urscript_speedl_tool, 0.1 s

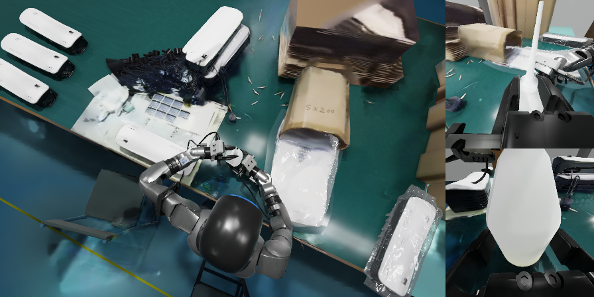R 51 875 214, -74 23 63, 65 1 76, 74. L 55 784 211, 98 19 7, 7 -2 -100, 26. Camera 917, 0 96 28, 100 0 0

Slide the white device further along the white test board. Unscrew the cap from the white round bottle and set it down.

speedl(in_tool([0.000, 0.000, 0.000, 0.00, 0.00, 0.00]), a=5) # right
rq_move(149) # right
speedl(in_tool([0.001, -0.002, -0.004, 0.71, 0.01, -0.14]), a=5) # left
rq_move(255) # left
